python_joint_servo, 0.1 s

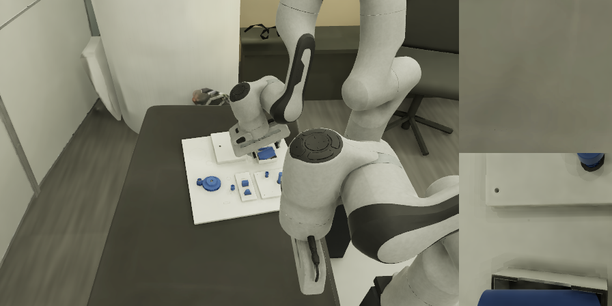R joints -61 21 46 -155 -41 143 -31, 304 -296 50, -35 -7 -94, 92 17 -35, 75. L joints -1 -37 -1 -160 1 119 44, 318 245 304, -6 3 -100, -1 -100 -3, 77. Camera 469 584 919, -3 -71 -71, -100 4 0
right.servo_j([-1.059, 0.361, 0.802, -2.710, -0.708, 2.489, -0.540])
right.gripper.move(0.075)
left.servo_j([-0.013, -0.649, -0.014, -2.785, 0.016, 2.076, 0.769])
left.gripper.move(0.077)

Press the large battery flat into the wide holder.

right.servo_j([-1.067, 0.351, 0.805, -2.727, -0.709, 2.527, -0.540])
right.gripper.move(0.078)
